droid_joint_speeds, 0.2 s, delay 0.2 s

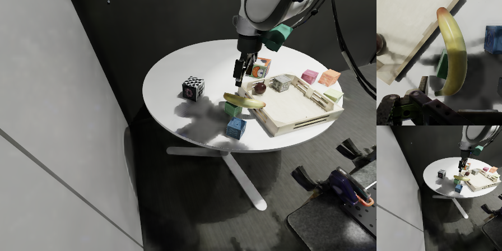R joints 6 22 6 -114 -2 136 -15, 591 125 163, -1 0 -100, -49 87 1, 86. Camera 146 532 534, 65 -26 -71, -43 -90 -7

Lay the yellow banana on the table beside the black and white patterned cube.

[-0.02, 0.16, 0.02, -0.02, -0.06, 0.19, -0.15, 0.01]
